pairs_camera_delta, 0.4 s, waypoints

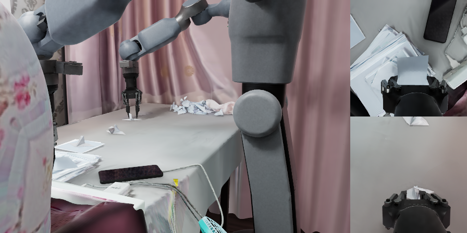R -190 -2 1384, 5 100 1, -99 5 15, 32. L -303 113 731, -1 98 21, 50 18 -85, 80. Camera 294, 0 -98 -20

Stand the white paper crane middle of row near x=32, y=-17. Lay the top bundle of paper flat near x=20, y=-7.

R: position x=+3 y=+0 z=-1 rotation rx=+0.0 ry=+0.1 rz=-0.3 grip=+1 | L: position x=+2 y=-36 z=-10 rotation rx=+0.0 ry=+0.1 rz=-0.1 grip=-11
